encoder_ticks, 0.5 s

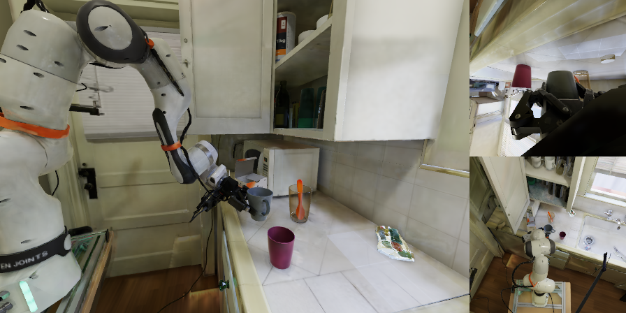R joints -11 22 23 -132 -105 121 146, 596 -47 84, 56 -68 -47, 76 64 -3, 75. Camera 260 -535 384, 44 88 -18, 90 -44 -1
1918,2298,2305,551,848,3420,3707,75

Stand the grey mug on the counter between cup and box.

1927,2356,2304,563,787,3387,3772,35
